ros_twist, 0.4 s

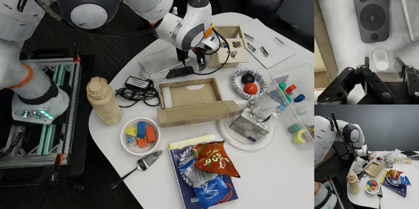R 655 188 27, 21 0 -98, -1 100 0, 49. Camera 409 -407 804, 3 45 -89, 100 -6 0

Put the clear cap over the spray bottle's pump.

twist: {linear: {x: 0.000, y: 0.000, z: 0.000}, angular: {x: 0.00, y: 0.00, z: 0.00}}
gripper: {position: 0.006}
